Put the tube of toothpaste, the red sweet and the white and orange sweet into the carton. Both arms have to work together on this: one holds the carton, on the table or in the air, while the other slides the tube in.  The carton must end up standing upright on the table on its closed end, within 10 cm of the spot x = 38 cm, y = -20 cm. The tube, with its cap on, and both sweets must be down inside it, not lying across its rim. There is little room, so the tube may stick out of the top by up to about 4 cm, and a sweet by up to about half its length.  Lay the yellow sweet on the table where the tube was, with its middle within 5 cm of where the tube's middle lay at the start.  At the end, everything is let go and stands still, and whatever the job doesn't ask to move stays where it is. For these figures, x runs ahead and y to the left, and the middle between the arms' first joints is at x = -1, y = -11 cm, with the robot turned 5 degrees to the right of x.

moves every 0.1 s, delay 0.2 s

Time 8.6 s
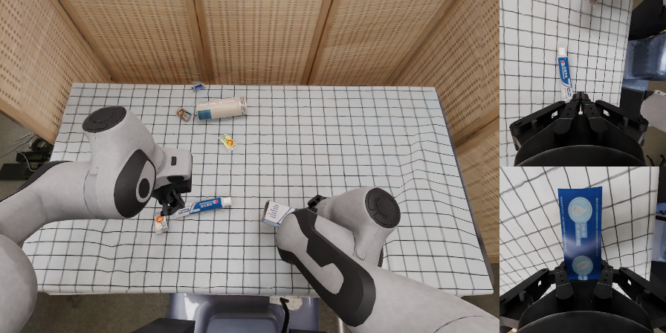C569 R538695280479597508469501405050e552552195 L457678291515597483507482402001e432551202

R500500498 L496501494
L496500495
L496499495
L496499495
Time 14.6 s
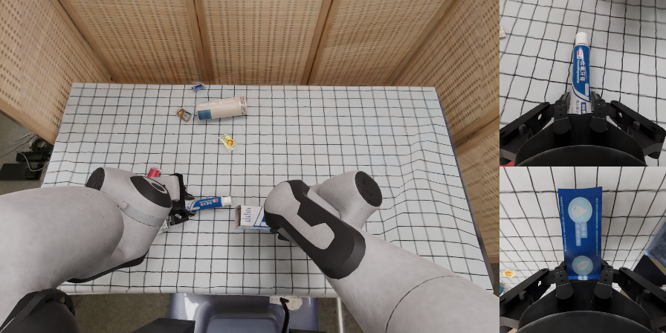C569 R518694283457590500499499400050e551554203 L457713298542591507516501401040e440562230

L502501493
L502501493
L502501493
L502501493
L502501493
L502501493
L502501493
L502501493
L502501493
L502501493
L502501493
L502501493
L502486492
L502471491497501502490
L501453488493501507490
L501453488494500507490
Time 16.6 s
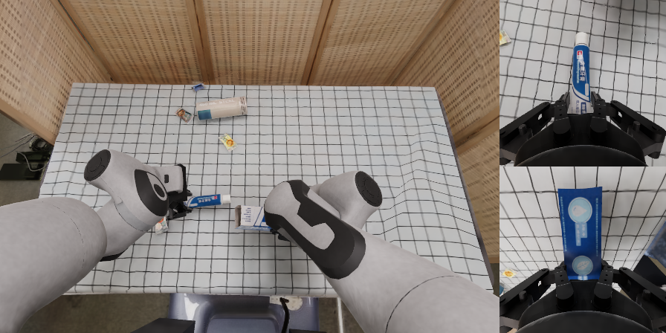C569 R518694283457590500499499400050e551554203 L456702298532595501513496401040e438557221

L497430466484499518490
L496423466484498520490
L498423468485498520490
L500426468485498521490
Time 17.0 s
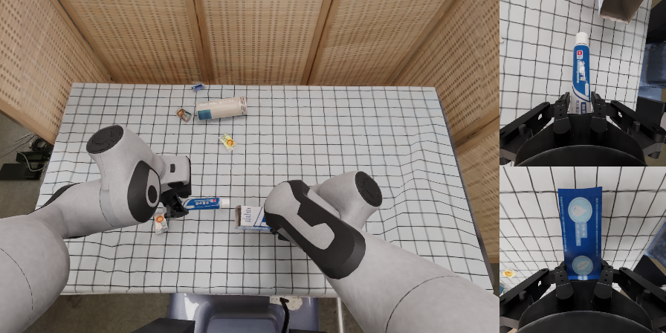C569 R518694283457590500499499400050e551554203 L456685292517598485512483402040e434552208

L503448475489498517490
L505469482492498513490
L504486487495498509490
L501494489495498508490
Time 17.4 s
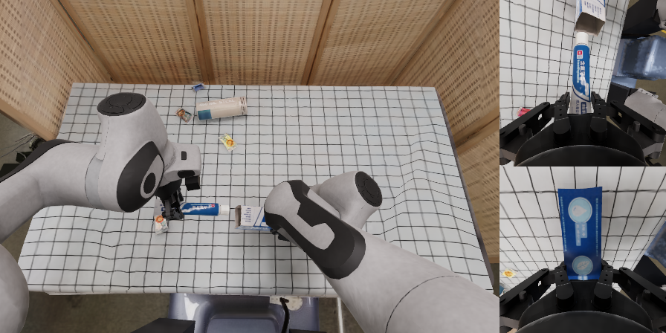C569 R518694283457590500499499400050e551554203 L458668286504597475514475404040e432551199

L500495490496498507490
L500494492496498507490
L501493493497498507490
L499493495497498507490
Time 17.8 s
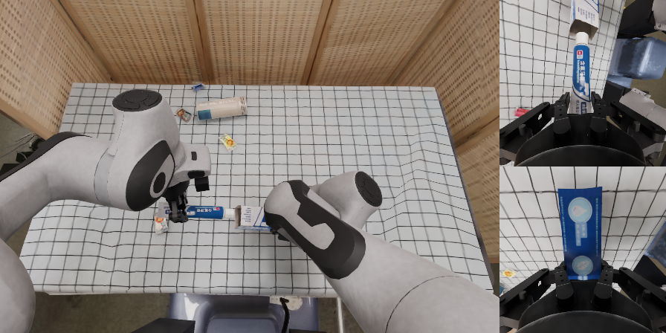C569 R518694283457590500499499400050e551554203 L461667284501596472515473405040e432551198

L496494495498499506490
L494495496498499506490
L493495496498498505490
L493495496498498505490
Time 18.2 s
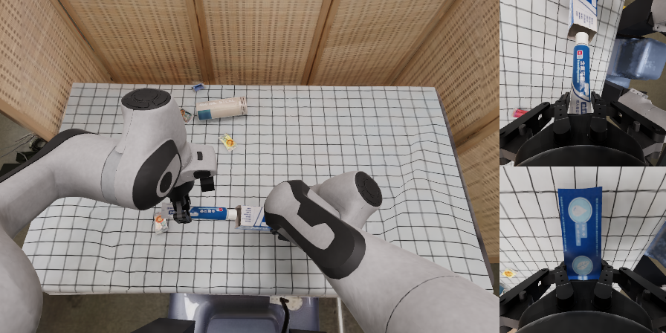C569 R518694283457590500499499400050e551554203 L463666284499596472516472405040e433551199

L493494495498498505490
L494495496499499504490
L496496498
L497498498
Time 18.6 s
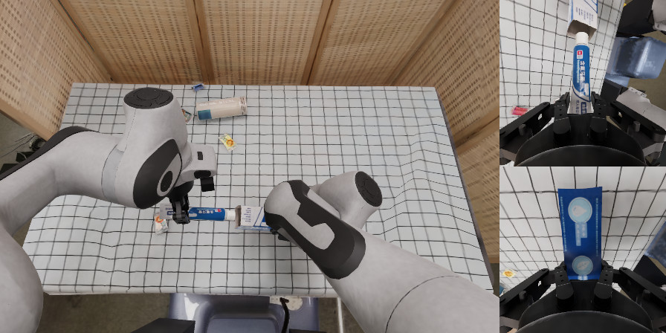C569 R518694283457590500499499400050e551554203 L462666283496595470518471406040e433551199

L498498499
L499499499
hold
hold
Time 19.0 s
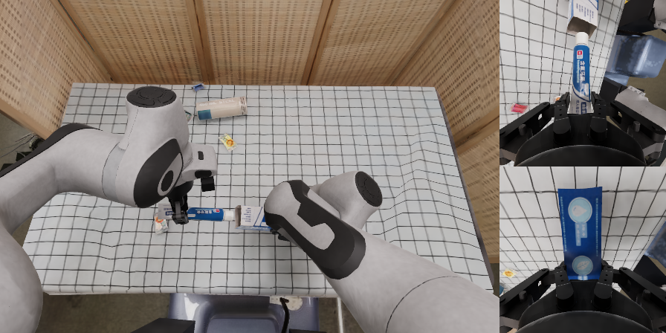C569 R518694283457590500499499400050e551554203 L461665283495595470518471406040e433551199

hold
hold
hold
hold
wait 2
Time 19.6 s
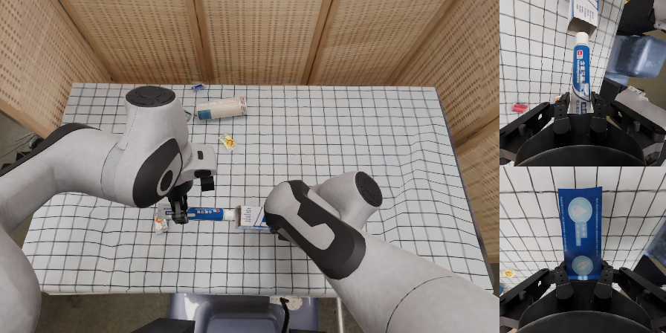C569 R518694283457590500499499400050e551554203 L461665283495595470518471406040e433551199

L499501498
L499501498
L499501498
hold
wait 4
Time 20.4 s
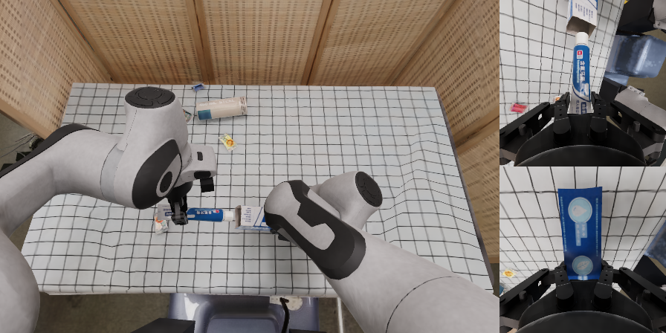C569 R518694283457590500499499400050e551554203 L461665282495595470518471406040e432551199

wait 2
L503501502502501501490
L505501503505503502490
L510502504507505502490
L515504504509505503490
L520507503510505503490
L522510502511505503490
L526512502511505503490
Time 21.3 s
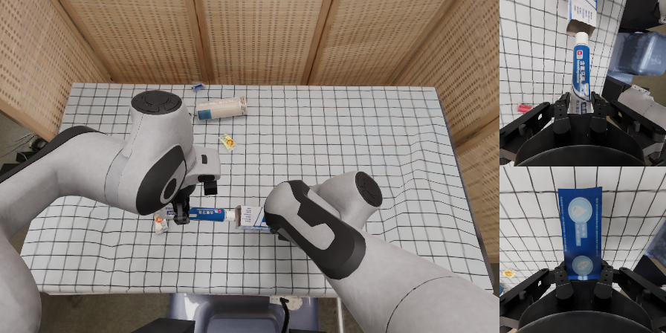C569 R518694283457590500499499400050e551554203 L464665283492597476514477404040e432551197

L528514501511504503490
L531515501508503502490
L532516501505501502490
L532516503503500501490
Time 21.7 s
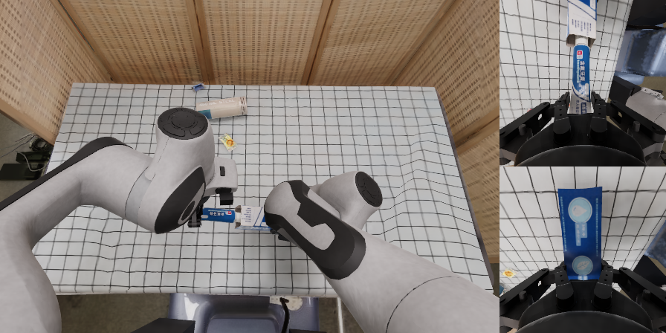C569 R518694283457590500499499400050e551554203 L470668283489598484509485402040e433551196

L533518505
L532519506
L533519507
L531517507
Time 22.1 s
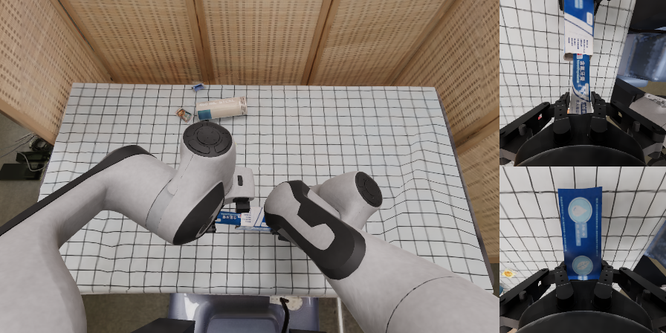C569 R519694282457591499500499400050e551554203 L478672282488599488508489401040e436551198

L529515507
L526513507
L523512507
L520510506
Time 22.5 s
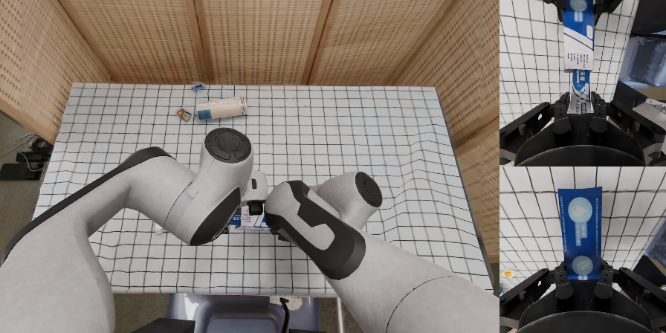C569 R519694282457591499500499400050e551554203 L484675282487598488507489401040e438551201

L518509506
L516508506
L514507506
L513507505500498499516
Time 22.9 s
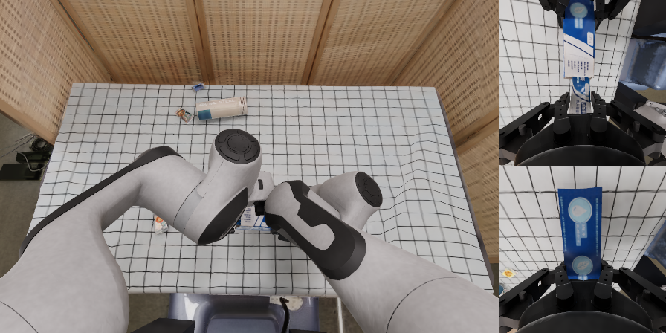C569 R519694282457591500500499400050e551554203 L486676282487598488507489401040e440552203

L512506505500498499516
L512506505500498499516
L511506505500498499510
L508506503
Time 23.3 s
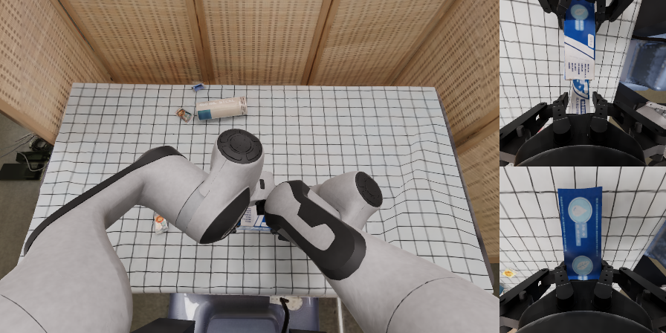C569 R519694282458591500500499400050e551554203 L487676282487598488508489401055e440552204

L504504502
L501502500
hold
L498498500
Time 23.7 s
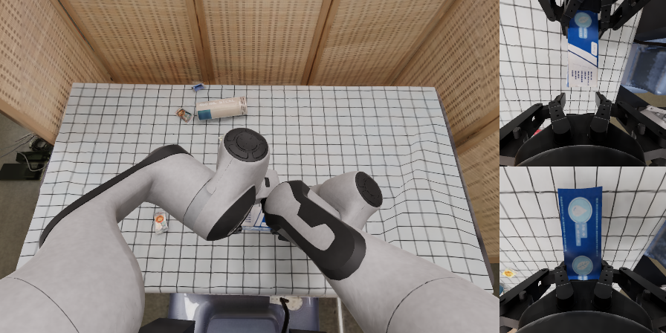C569 R519694282458591500500499400050e551554203 L490678283488599488509489401056e442552206

L498498500
L498498499
L487488500
L477477501501498500500
L477478501
L467476502500494500500
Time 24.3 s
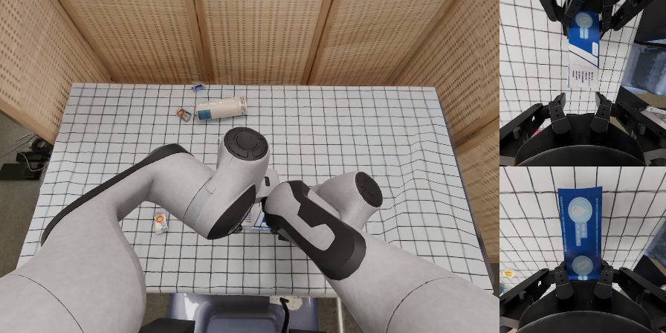C569 R519694282458591500500499400050e551554203 L489678284488599488510489401056e441552206

L459477502500490500500
L460482500500489500500
R500499501500500502490 L456490503500487499500
R500498501500500503490 L456497505500485499500
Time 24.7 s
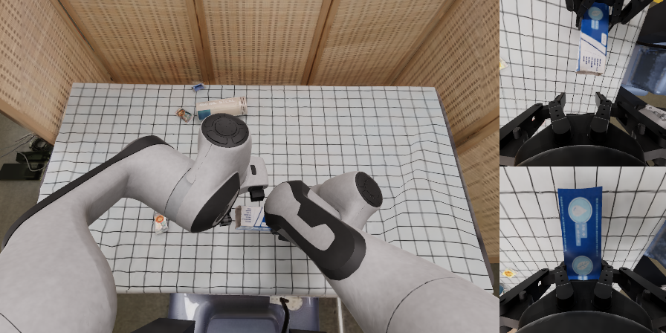C569 R519694282458591500500499400050e551554203 L481671288490599489519491402056e438552202

R500498501500500504490 L459502505500485499500
R499496501500500506490 L460508509501484499500
R499495501500500508490 L461513512502483499500
R499494501500499509490 L462517515502483499500
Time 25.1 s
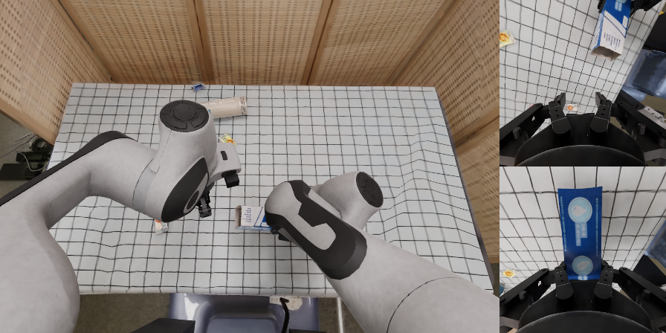C569 R519694282456590500499499400050e551554203 L468670292493599488533491406056e435551201

R500493502501499510490 L462521517502482499500
R500492502501499510490 L462524519502482499500
R500492502501500511490 L463525521502482499500
R500491502501500511490 L463525521502482499500
